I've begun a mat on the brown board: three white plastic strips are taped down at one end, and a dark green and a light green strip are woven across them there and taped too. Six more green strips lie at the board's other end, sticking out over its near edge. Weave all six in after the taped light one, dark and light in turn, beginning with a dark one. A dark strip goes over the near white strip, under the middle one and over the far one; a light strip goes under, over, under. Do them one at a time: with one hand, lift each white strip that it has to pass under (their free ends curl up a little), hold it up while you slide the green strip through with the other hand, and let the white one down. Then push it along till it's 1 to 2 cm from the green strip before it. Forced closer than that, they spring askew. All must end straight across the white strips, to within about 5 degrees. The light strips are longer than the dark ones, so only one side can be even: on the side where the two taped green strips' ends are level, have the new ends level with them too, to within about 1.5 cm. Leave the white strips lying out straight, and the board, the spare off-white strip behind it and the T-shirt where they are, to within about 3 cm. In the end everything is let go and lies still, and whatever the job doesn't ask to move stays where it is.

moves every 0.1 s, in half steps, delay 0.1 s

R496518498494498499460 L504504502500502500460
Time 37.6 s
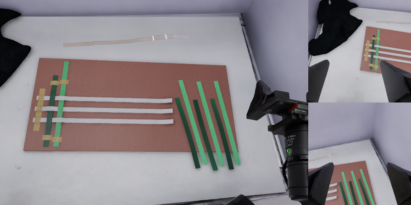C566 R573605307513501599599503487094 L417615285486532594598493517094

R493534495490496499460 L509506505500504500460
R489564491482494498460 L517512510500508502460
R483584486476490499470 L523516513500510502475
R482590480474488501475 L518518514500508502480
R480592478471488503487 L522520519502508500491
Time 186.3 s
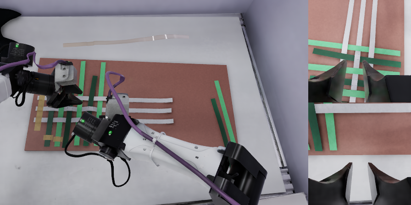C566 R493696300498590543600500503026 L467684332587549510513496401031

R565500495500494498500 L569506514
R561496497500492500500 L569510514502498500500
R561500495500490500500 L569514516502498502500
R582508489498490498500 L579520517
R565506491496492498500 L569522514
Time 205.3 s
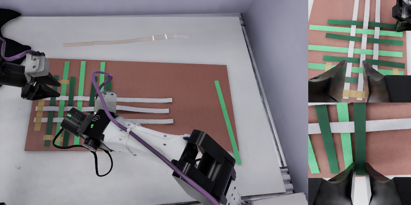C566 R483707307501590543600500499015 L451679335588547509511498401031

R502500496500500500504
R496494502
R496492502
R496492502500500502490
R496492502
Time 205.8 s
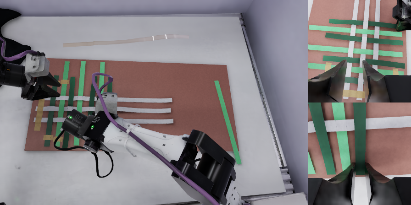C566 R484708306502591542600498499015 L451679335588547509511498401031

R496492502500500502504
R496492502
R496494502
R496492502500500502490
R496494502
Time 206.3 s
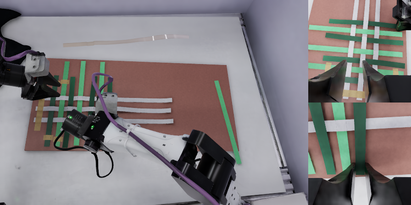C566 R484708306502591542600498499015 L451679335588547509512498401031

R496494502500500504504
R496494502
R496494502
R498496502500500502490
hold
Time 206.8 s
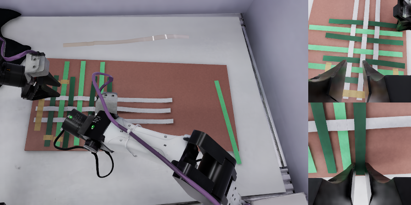C566 R484707306501591542600499499015 L451679336588547509512498401031

R500500502500500500504
hold
hold
R500500502500500500490
hold
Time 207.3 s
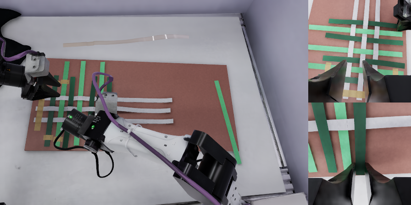C566 R484707306501591542600499499015 L451680335588547509512497401031

R498500500500500500504
hold
hold
hold
hold
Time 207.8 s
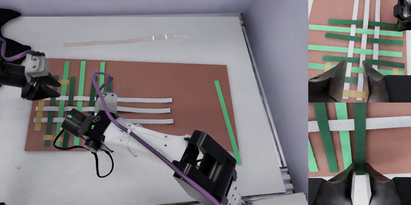C566 R483707306501591542600500499015 L451680335588547509512497401031

hold
R502502500500500500490
hold
R502502500500500500504
hold
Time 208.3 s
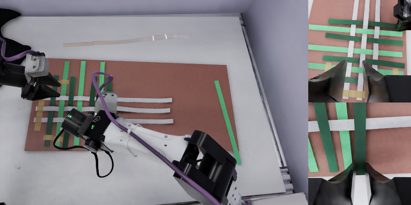C566 R483707306501591542600500499015 L451680335588547509512497401031

hold
R502502500500500498490
R502502500
R502502500500500500504
hold
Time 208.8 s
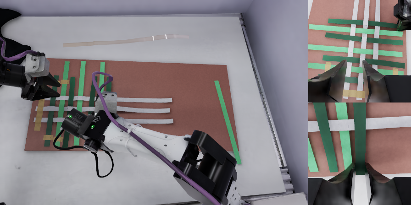C566 R483707306501591542600500499015 L451680335587548509512497401031

hold
R500502498500498500490
R500502498500498500514
R500502500500500500512
R502502500500500500510
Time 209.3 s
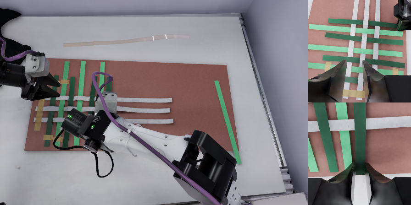C566 R483707306501591542600500499021 L451680335587548509512497401031

hold
R502498496
R503496492
R503486488
R504478482
R507466475 L514502500
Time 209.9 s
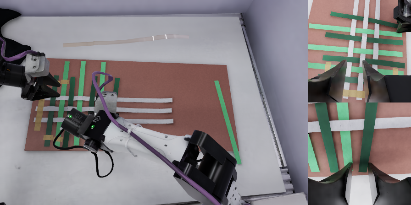C566 R483706306500590543600501499026 L451680335587548509512497401031

R508458469 L527504497
R524458469 L555508492
R540462470500500496500 L579502493504502500500
R545474477 L579490499508502501500
R563486481499498494500 L582478507514500502500
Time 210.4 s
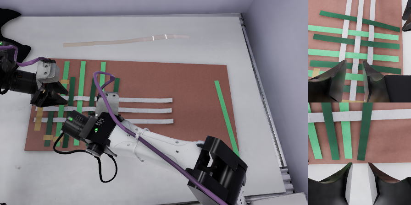C566 R485699303498590543600502500026 L458686332587548504510491401031

R572494486499498494500 L579476513516498500500
R584498488499496494500 L587482510514496500500
R563494495 L573480512512496499500
R560492501 L577478513512496499500
R566494502502494500500 L579476515512496497500
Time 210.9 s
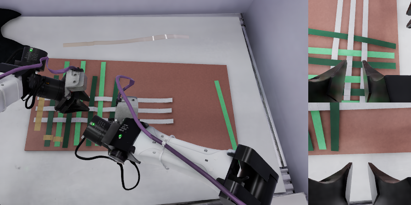C566 R498697299500590543600500500026 L473688328586550502507492401031

R583500495500492498500 L589478512514496498500
R569498498500494498500 L577474511515498496500
R564496499500492500500 L581476511515498496500
R564500499500492500500 L581476513513496495500
R583506493498490498500 L591482512512496497500
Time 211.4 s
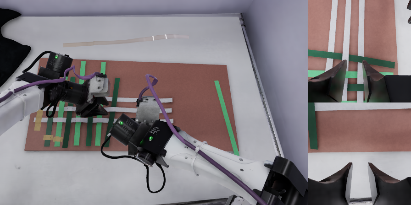C566 R512695299498590544600501502026 L486690327586551501505493400031

R567502496498492498500 L579486509510496497500
R563500497500490498500 L584492508508496497500
R565502497498490498500 L585496512506496497500
R583510493496490496500 L595500513506496497500
R569506496498492496500 L585492514509496495500
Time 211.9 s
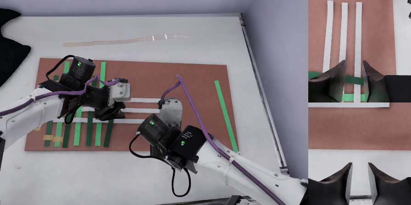C566 R527694298496589545600502504026 L500692324585553500504493400031

R567506496498490496509 L592480519513496493500
R567512494496488496509 L596470525515496490500
R584516491494488495507 L610470527515496490500
R565514493496490496500 L592472527513496489500
R563512493496486496500 L590478518513496491500
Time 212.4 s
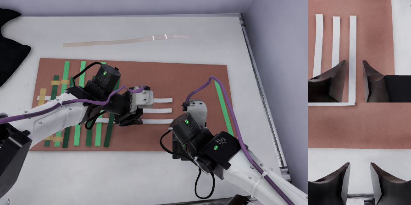C566 R543693298496589546600502504035 L514696321584555498503492400031

R565518491496484496500 L588478520511496489500
R580522489494486495500 L596480525513496489500
R588520490496486498500 L594486527513496489500
R582518491496482498500 L588490520513496489500
R567520492494480497500 L574486523512496487500
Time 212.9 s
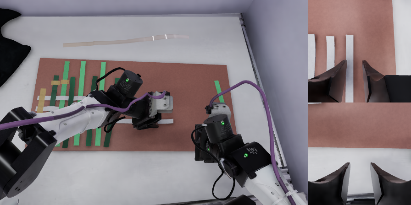C566 R559694297496588547600502504035 L526701320583556497502492400031

R566520489492478497500 L563486527512494487500
R566520489492478499500 L557484529512494485500
R551520490492478499500 L551478526514496485500
R556520488494478499500 L544484523512496487500
R552520488494476501500 L538490520511496489500
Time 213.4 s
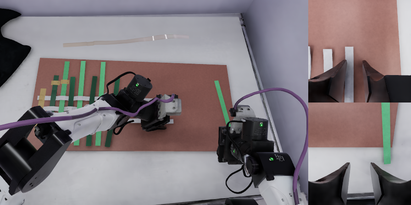C566 R575696296498588547600500505035 L532704321583555498502493400031

R544518489494478503500 L534490518509496491500
R541522493496480504500 L532490516509496491500
R527526493493478505500 L529492513507498493500
R525528495493480505500 L527492511507498495500
R520524498495484506500 L525494509507498495500
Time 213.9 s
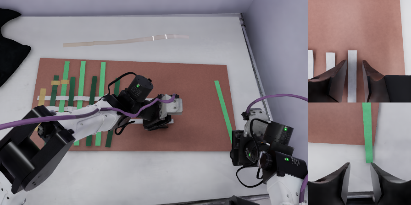C566 R586697295497589546600499509035 L534705322584554500503495400031

R512524501499484506500 L523492509507498495500
R506524505499486506500 L523492509505498494500
R504526504499488506500 L523492509505498494500
R503526506499490506500 L523492507505498494500
R501522506499490506500 L519494506504498496500
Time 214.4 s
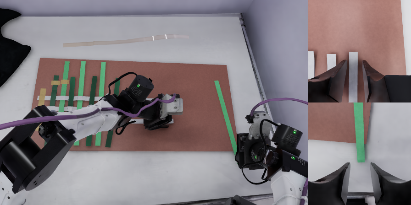C566 R590700294495589545599499513035 L535705323585553500503496400031

R497524506499492506500 L514492504
R495526506499492506500 L508492503
R491524505499494508500 L504494502
R491520505499494508500 L502494502
R491514507499494508500 L502494502
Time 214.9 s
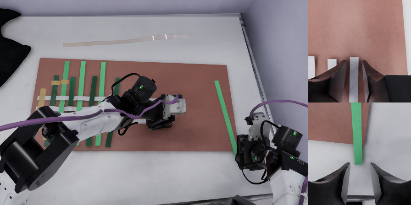C566 R591703294495589545599499514035 L537705323585552502504497400031

R491512505499496508500 L502494502
R492512503499496508500 L502494502
R490512503499496508500 L502494502
R492510503499496506500 L502494502
R492506501 L502494502
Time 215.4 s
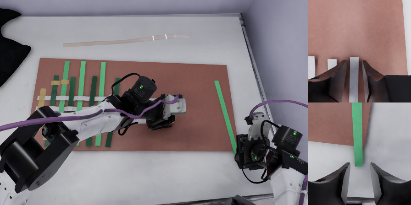C566 R591704294493589545599501515035 L537705323585552502504497400031

R496502502 L502494502
L500496502
hold
hold
hold
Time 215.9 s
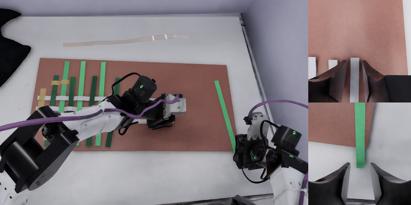C566 R590704295491589545599502516035 L537705323585552502504497400031

R500502498 L500498500500500498477
R500506498 L500496500500500498477
R500514498 L500498498500500498484
R502520500 L500498498500500498495
R502524502 L500498498500500500495
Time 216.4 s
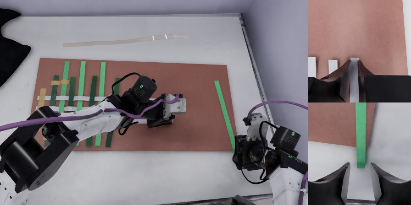C566 R590706294491589545599502516035 L537705323585552502504497400014

R504526504 L500498498500500500495
R504520504 L500492500501500494490
R505514507 L498486500502500486490
R505506507 L496476502501500474504
R505502507 L496464498502502464500
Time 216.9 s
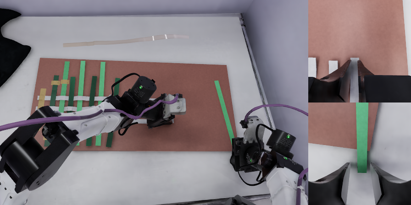C566 R589710294490589544599503516035 L537705323587550503504498400014

R504500504500500500474 L490450497501504458490
R504500504500500500474 L488438497501504454490
R504500502500500500481 L482428498500504450490
R500500500500500500495 L480422498502502448490
R500500500500498500495 L482422498502504452490
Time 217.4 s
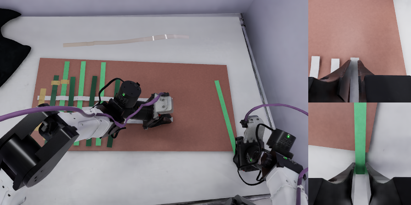C566 R590710294491589545599502516015 L535701324596529503505497400014

R500500500500500500495 L488426497505504458490
R500492500500500500504 L494442495503504470490
R500486500 L494464497502502482490
R500478500 L494482499501502492490
R500470500 L492494499
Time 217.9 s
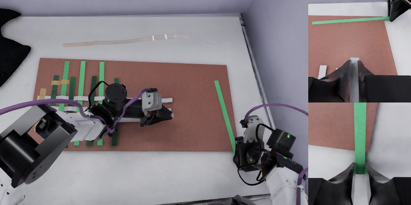C566 R590710294491589545599502517015 L534691323599510503503497400014

R502464502 L492498501
R504460504 L492498501
R503462506 L494500501
R503464506 L494502501
R503464506 L496500502
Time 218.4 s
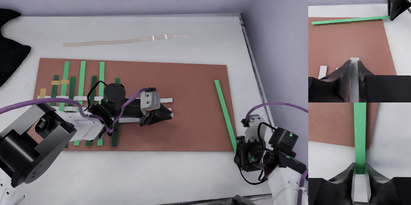C566 R589707293490589544599503517015 L534691323600509502502497400014

R503466506
R505470507
R503476506
R503478506
R505478509
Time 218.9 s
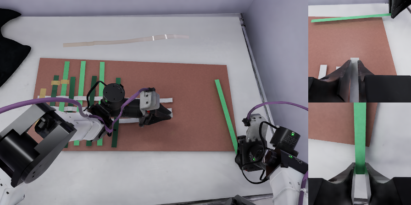C566 R589706293490590543599503517015 L533691323600509502502497400014

R505478511
R505480511
R503488506
hold
hold
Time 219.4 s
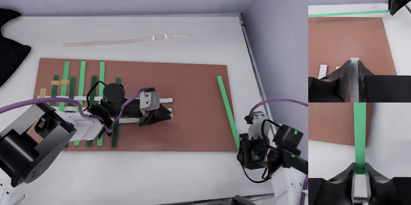C566 R590703295491589545599502517015 L533691323600509502502497400014

hold
hold
hold
hold
hold
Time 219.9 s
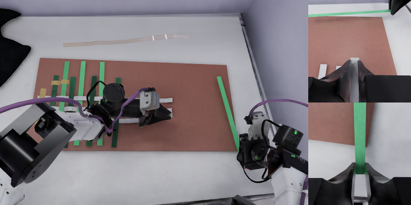C566 R590703294491589545599502517015 L533691323600509502502497400014

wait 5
R491500495
R481500490
R458498477500504500500
R436502464498506500500
R420510446496510502500
R415522432490516503500
R426528429486522502500
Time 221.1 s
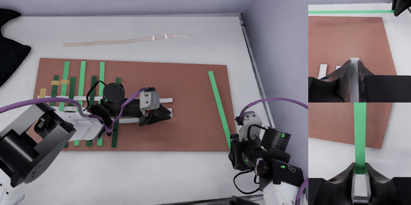C566 R580699294490585551598500520015 L533691323600509502502497400014

R437530432484526502500
R453530438484528500500
R462532443484530498500
R468528450489530495500
R471526456493530493500
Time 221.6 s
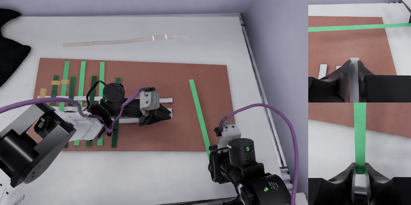C566 R563698285486586549598504520015 L533691323600509502502497400014

R472522461495532491500
R476520465497532492500
R471516469499532490500
R465508474505532493500
R454498479509532495500
